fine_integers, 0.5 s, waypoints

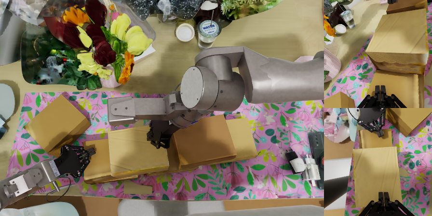R 292 47 190, 0 41 -91, 100 -8 -4, 2. L 302 209 95, 39 -82 -41, -92 -30 -27, 2. Camera 118 49 823, 36 -6 -93, -16 -99 0
29159,4726,19002,-20614,-18901,-4096,153,30214,20914,9534,17616,-15216,13721,185

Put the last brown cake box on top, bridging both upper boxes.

36014,10785,21625,-23513,-14900,-3348,263,31532,32836,10801,20794,-11212,15998,248
